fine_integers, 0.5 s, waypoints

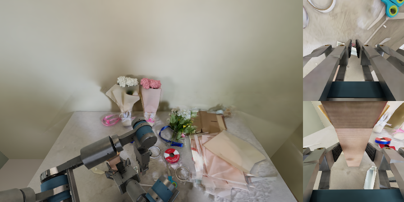R 437 191 130, 70 51 -50, 59 -81 -1, 54. L 428 49 54, 0 0 -100, -85 -52 0, 12. Base. Camera 49 -1 806, 80 1 -61, 1 -100 0
43741,19129,13023,-23614,-7658,-13536,5406,42842,4934,5368,-27389,15328,-5,1159,0,0,0

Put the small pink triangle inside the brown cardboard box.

43847,19076,13130,-21864,-10116,-12658,5115,42967,5074,21292,-27400,15272,30,508,-5,1,3
